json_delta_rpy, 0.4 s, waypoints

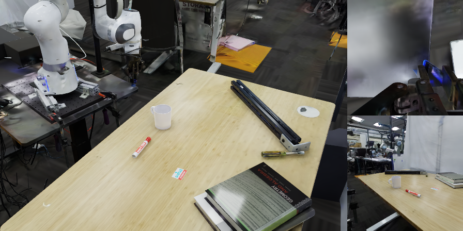R 129 311 36, -3 -1 -100, -2 100 -1, 22. Camera 1253 -630 792, -56 61 -56, 74 67 0

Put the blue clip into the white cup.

{"arm": {"position": {"x": 136.6, "y": -48.8, "z": 85.8}, "rotation": {"roll": -2.4, "pitch": -1.0, "yaw": -18.3}, "grip": 0.00}}
